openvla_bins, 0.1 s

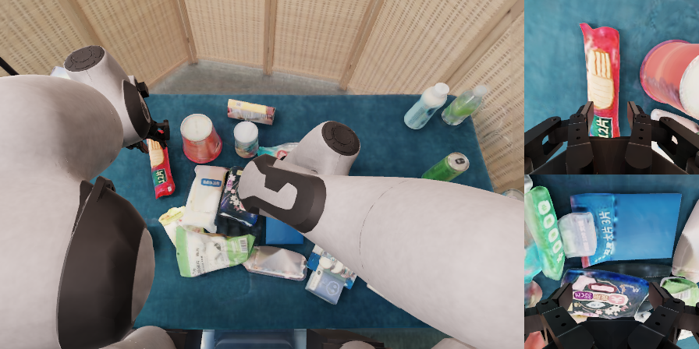R 31 52 782, -29 34 89, -7 92 -38, 85. L -292 -77 823, 3 37 93, 96 -26 7, 40. Camera 851, 2 -38 -93

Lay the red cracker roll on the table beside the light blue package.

128 128 129 128 128 130 255 128 129 130 128 127 128 121
